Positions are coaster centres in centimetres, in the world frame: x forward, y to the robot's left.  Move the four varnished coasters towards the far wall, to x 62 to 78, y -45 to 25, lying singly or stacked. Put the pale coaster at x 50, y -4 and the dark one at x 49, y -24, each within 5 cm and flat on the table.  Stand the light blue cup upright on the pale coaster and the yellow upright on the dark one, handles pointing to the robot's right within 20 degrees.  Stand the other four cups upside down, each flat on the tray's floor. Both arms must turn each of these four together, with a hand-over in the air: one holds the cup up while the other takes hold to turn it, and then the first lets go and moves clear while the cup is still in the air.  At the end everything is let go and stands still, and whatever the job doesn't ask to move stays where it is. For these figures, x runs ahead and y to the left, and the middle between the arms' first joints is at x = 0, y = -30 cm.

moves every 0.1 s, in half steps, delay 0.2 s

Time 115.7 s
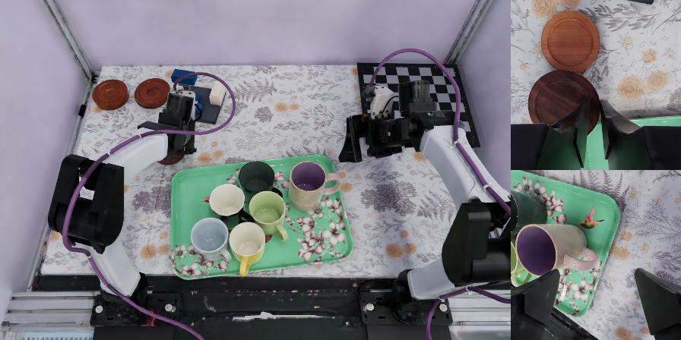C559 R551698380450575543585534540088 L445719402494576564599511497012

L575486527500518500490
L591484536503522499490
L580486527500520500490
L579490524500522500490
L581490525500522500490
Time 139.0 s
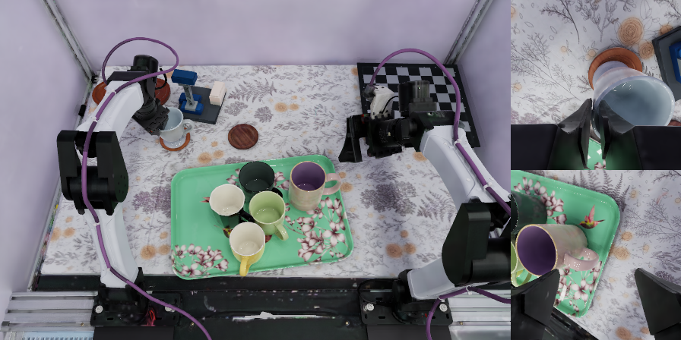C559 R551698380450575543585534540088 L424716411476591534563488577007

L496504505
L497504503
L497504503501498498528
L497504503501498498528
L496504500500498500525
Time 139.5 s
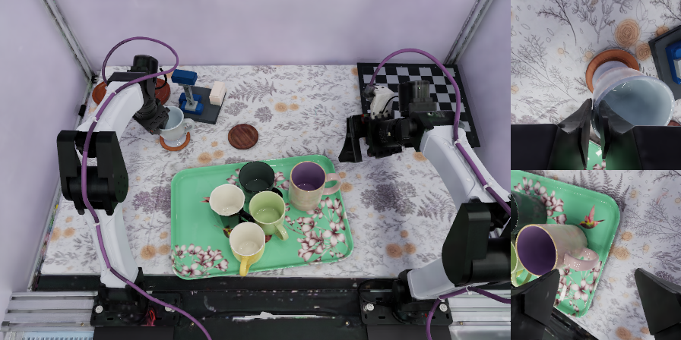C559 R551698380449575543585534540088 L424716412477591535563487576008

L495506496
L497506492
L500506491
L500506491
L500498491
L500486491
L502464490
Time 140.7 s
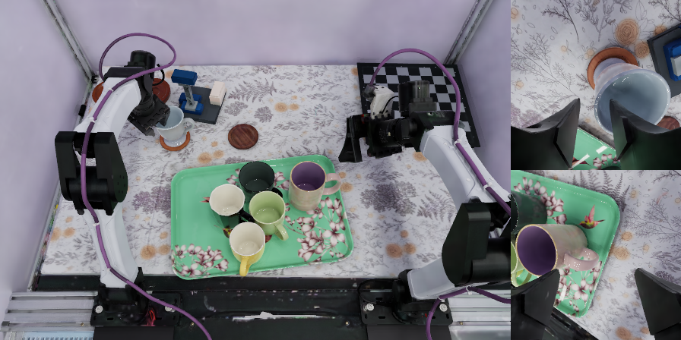C559 R551698380449575543585534540088 L424711411477591534563487577034

L507452490
L505468494
L505474498
L505474502
L505472504506500501500
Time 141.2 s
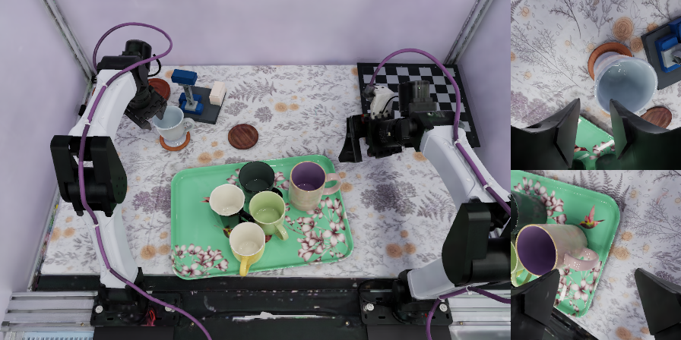C559 R551698380449575543585534540088 L424704410477591533562488577034

L506472507506500501500
L506474507506500501500
L505480504
L504490500
L503498497
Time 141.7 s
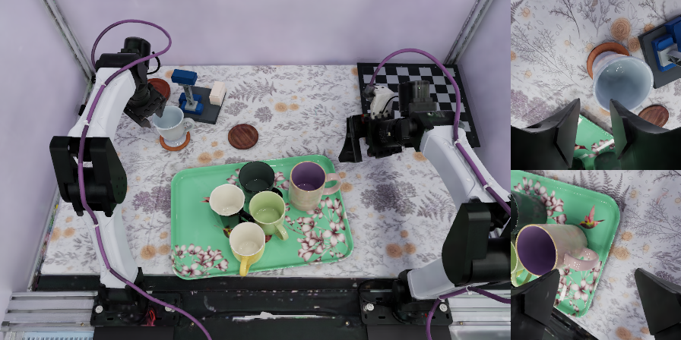C559 R551698380449575543585534540088 L424701410477591535562486577034

hold
L500506500
L498506499
L498506499
L500506500
L498506499
L500506500
L500506500
L500506500
R500488500501498498493 L503500499501502498505
R498476499503496499493 L508494497504504495505
R485460493505492498488 L516480494512510488508
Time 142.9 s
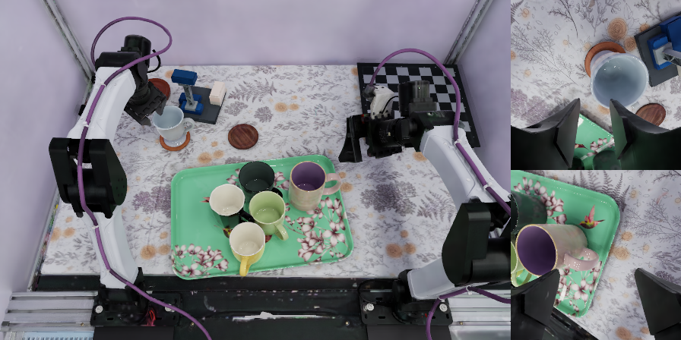C559 R551698380449575543585534540088 L425700410477590536562486577034

R474446490509488495493 L526466490517514481505
R448450479511484494489 L535446490527520475507
R429456468513482490493 L539434496533524471505
R439466470512488492495 L536446498529522474500
R438480472512492492493 L534454502527522475505
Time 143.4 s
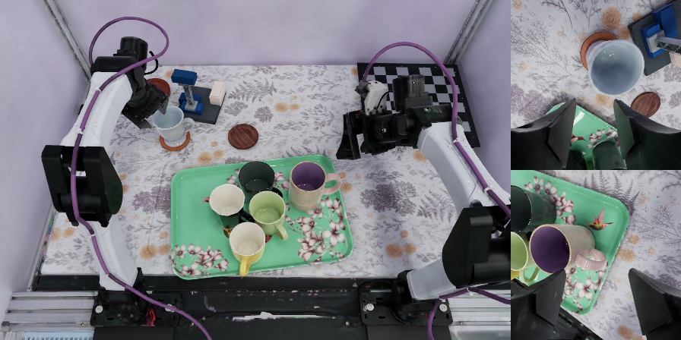C559 R545693379447574541582532547072 L428696407484589542564477573045

R441494476510496493493 L531462505525522474500
R430502475510498493495 L530466502523522473500
R449504482509500495500 L522472505518518480500
R449504486511502496493 L524464504522518479505
R446502489512502497493 L527460503525520478505
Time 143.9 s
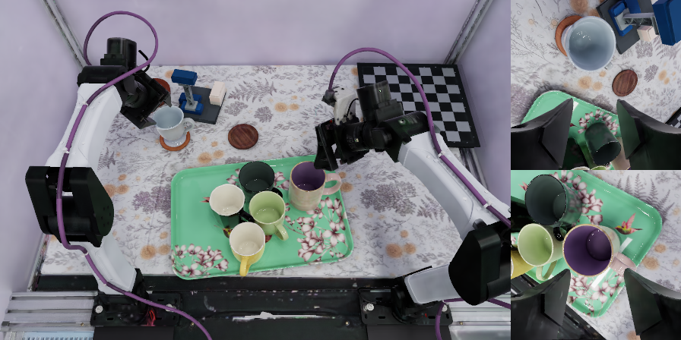C559 R530691371446575538577526558064 L433687405500584555566459563050

R430504484515498496495 L529458498527522475500
R444500488512498497500 L521462503522518479500
R447502492512500497493 L524458506524520480500
R444506493512502497493 L526460505525520478500
R429510488513500495495 L530458500526522477500
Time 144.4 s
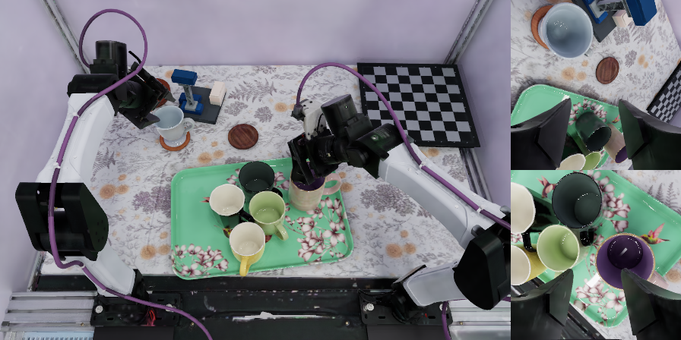C559 R517692365444574537573522565056 L437681403513577563565446553055

R442512492510500498500 L523464502522518481500
R443516496511502496493 L525456503524520480508
R441512500511502496493 L528454502527520479508
R424512492513500495495 L529454498529522476506
R437506494510500498500 L522460499524518480500
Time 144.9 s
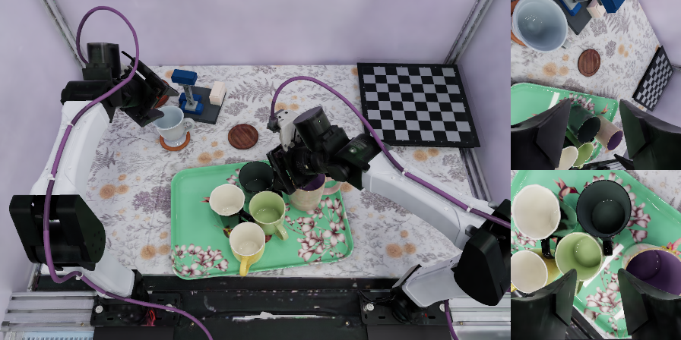C559 R506694360444574538570517570047 L441675402525568568563435542059

R434494501514502502493 L525452503525520478505
R430484506516502503493 L528450502526520477505
R412484500519500502495 L531450499527522473500
R428488500516500503500 L525460498523518478500
R430492499514500502495 L525452498526518477505
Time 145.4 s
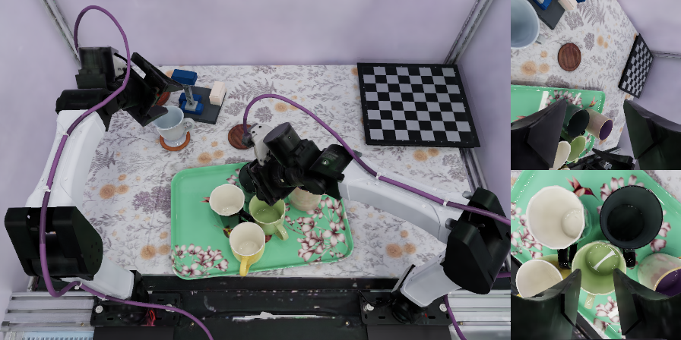C559 R494698355445575537566511574039 L445669401537558573559425530066

R431490502514500502495 L527448499529520476505
R415490499517500501500 L528446495529522474500
R430490499514500502500 L523454497525518478500
R436492496514500504500 L524448495526520477500
R447488505514504504500 L525448494526520477500
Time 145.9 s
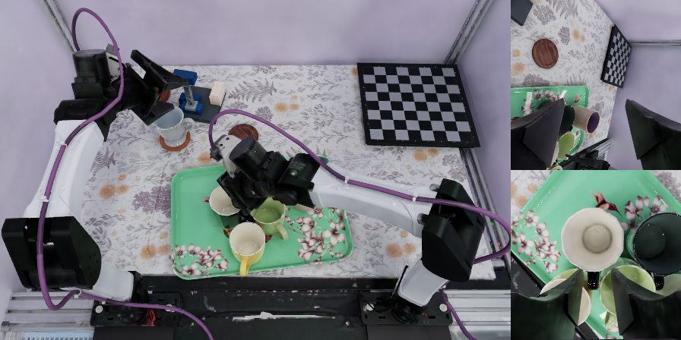C559 R480699349445575536560506580034 L450663399549545575551416517071

R443484510514504504500 L526450492526520477500
R448486509512504503500 L521454492524518480500
R456488505511502505500 L519454491523518482500
R470490508509504504500 L519456493523518484500
R476488514509506504500 L517462492522516486500
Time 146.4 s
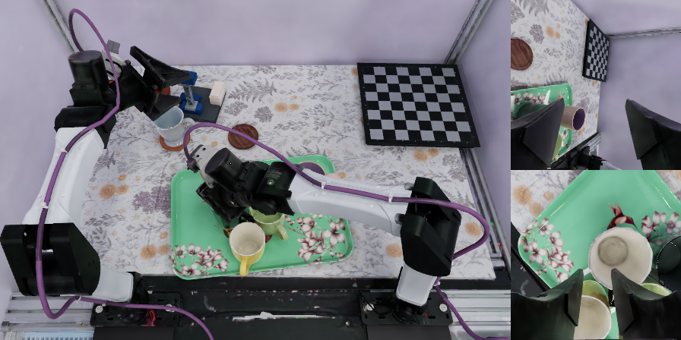C559 R471700346444574536557502582034 L453657398558531575542410505071

R475488513509506504500 L515468491519516487500
R475486513509506504500 L515470491518514488500
R479486513506506505500 L515470491518514488500
R483486514506506505500 L513470490518514488500
R487488514506506505500 L513476490516514489500
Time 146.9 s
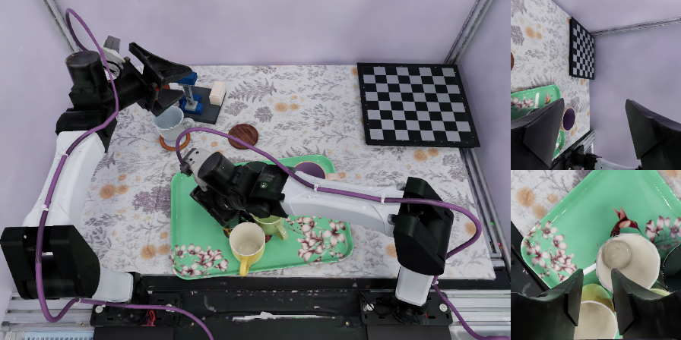C559 R468700345444574537556501583034 L456652398563522575536407497071

R489488515506506505500 L510482492512512492500
R489488515506506505500 L508486493511512496500
R489488515506506505500 L506492492508510497500
R489488515505506504500 L505494494508510497500
R489490510505504504500 L505494494507508499500
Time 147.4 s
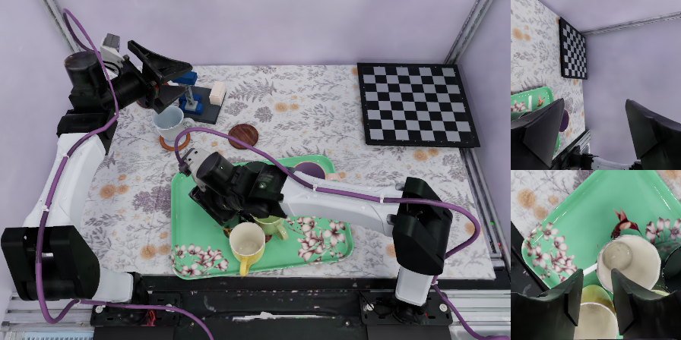C559 R468700346444574538556501583034 L457649397565516574532406492071

R493494506 L502496495507508499500
L502498496504504500500
hold
R502504496 L497502501
R503504497 L495502502
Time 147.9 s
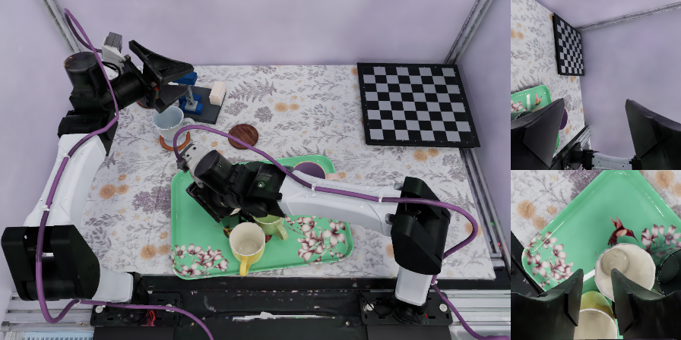C559 R466698348443571541558500581034 L458648396569513571531406488071

R503504497 L495502502
R503504497 L497502503
R503504497
R503504497
R503504499
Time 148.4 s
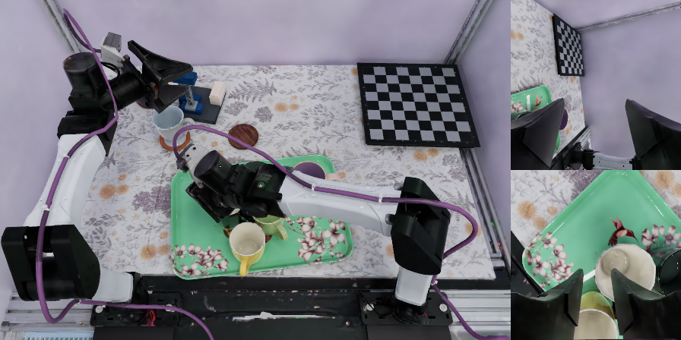C559 R466698348443571541558500581034 L458648396569513572530406487071

R503504497
R501512498
R500520500
R497538501
R495548502
R494548504
R494544504
R494536504
R495530502
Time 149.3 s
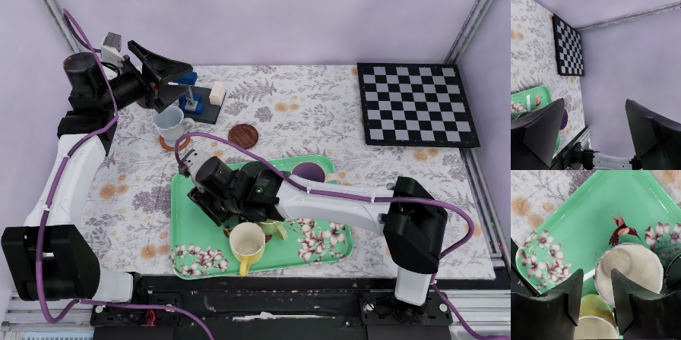C559 R466704348444572541558500581034 L458648396569513572530406487071

R495528502
R497528503
R497522501
R497522501
R499524502
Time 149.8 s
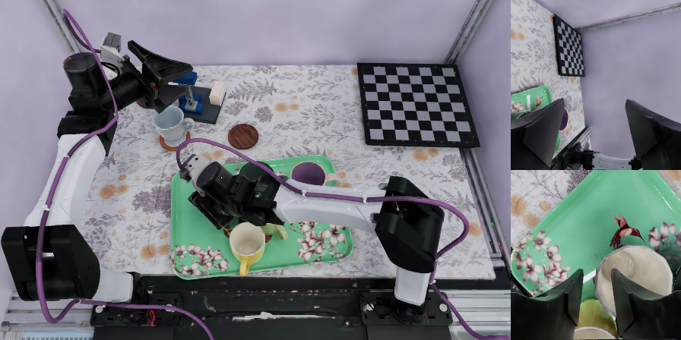C559 R466709348443571541558500581034 L457649396568513572531406488071

R500524500
R500522500
R500518500
R500512500
R500512500
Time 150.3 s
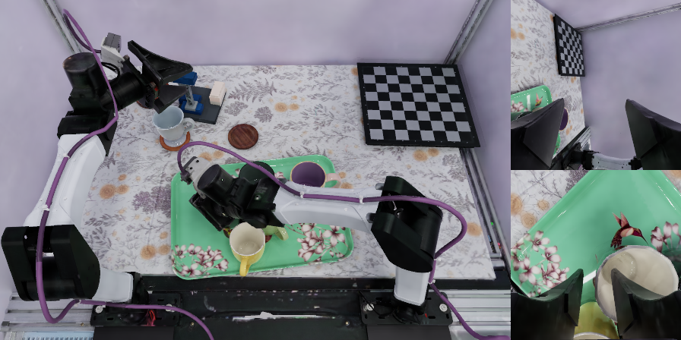C559 R466711348443571541558500581034 L457649396568513572531406488071

R500512500
R503512499
R503512499499500497465
R503508499499500497465
R500504500498500499479
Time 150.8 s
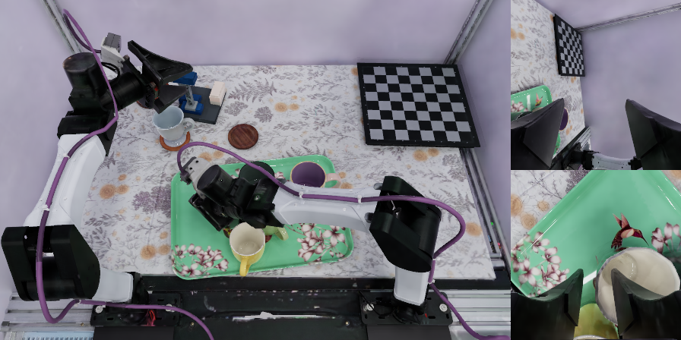C559 R465711348443571541558500581028 L457649396568513572531406488071

R500502500498500499493
R500502500498500499493
R498502499498500499493
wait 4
R498488499
R499474497
R501444498
R501414498
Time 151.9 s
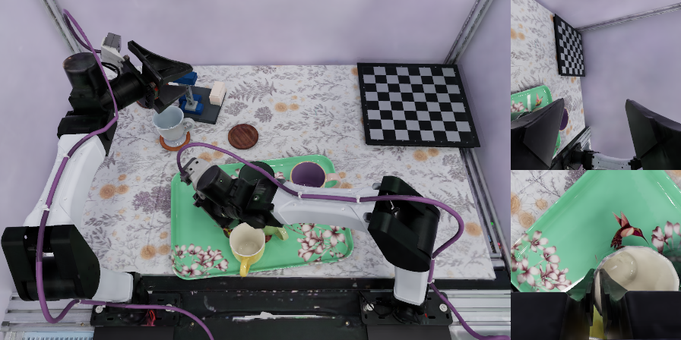C559 R466712348444572541558499581007 L457649396568513572531406488071

R500402500
R494378504505500509493
R496366505505500513493
R500356504505500513493
R501378503507500514493
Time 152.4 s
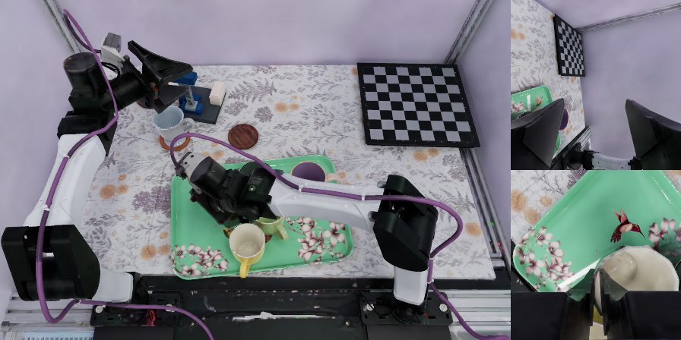C559 R466705347447576538558500581007 L457649396568513572531406488071

R512374508504500520493
R524372511502502525493
R526374511501502527493
R533352524500506544493
R538342528499508556493
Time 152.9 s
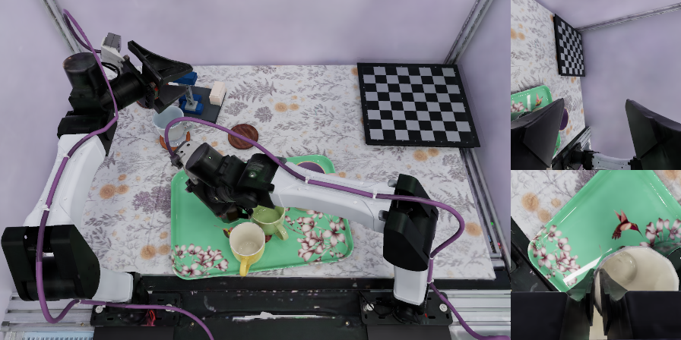C559 R466696347447577535558503582007 L457649396568513572531406488071

R531362523499506550493
R535374524497506556493
R531384523495504559493
R539388522490504566493
R544372529491506573493
